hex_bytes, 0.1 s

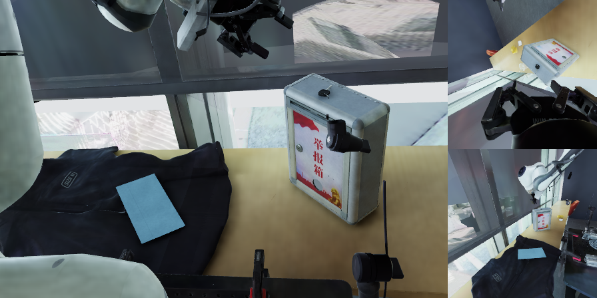R 63 333 774, 77 62 -14, -54 75 38, 88. Camera 739, -8 60 80, 99 14 0

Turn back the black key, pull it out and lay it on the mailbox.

800800800800800800000
